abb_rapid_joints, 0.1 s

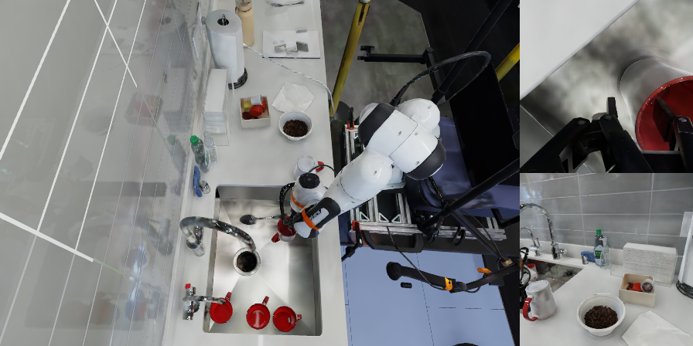R joints -109 -32 159 -147 95 168 -5, 297 209 -70, 2 7 -100, 60 79 7, 38. Camera 419 673 1262, 3 -45 -89, -100 -7 0
MoveAbsJ [-108.6,-32.2,158.7,-146.7,95.4,167.8,-5.0], vmax, fine, tool0;
g_MoveTo 37.8;

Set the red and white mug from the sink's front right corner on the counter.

MoveAbsJ [-104.6,-35.6,154.9,-145.0,98.6,165.7,-7.7], vmax, fine, tool0;
g_MoveTo 0.0;
